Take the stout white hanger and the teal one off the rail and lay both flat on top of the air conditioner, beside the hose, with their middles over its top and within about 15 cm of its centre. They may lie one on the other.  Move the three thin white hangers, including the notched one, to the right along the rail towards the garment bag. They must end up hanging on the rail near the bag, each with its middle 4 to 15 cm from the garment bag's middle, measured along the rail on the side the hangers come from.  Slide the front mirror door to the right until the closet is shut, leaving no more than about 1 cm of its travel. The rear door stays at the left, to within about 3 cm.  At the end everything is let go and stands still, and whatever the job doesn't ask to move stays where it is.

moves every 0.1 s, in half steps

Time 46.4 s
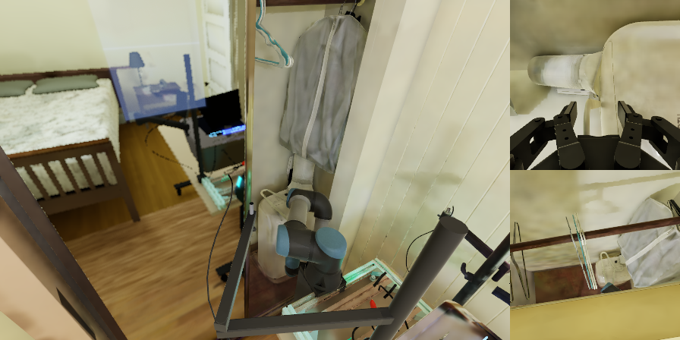C534 R566783522523495597500600505057

R485502439508504506516
R478504412514504508505
R478502407514504508500
R480502412514504508500
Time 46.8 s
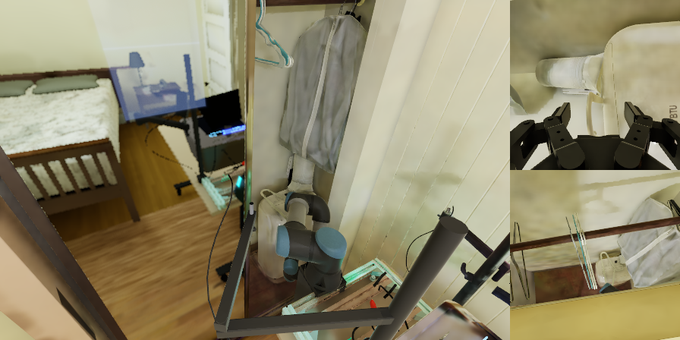C534 R564783514525491597497599510068

R486502437508502506500
R491502461505502502500
R494502478
R498500490
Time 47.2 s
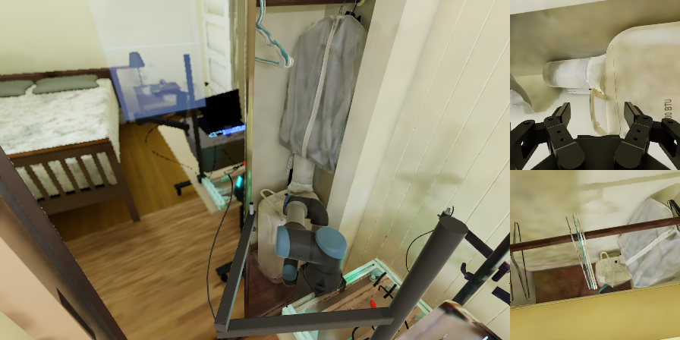C534 R563783508526489596495599513068

R498500495
hold
hold
R497486501
R493474501500498500500
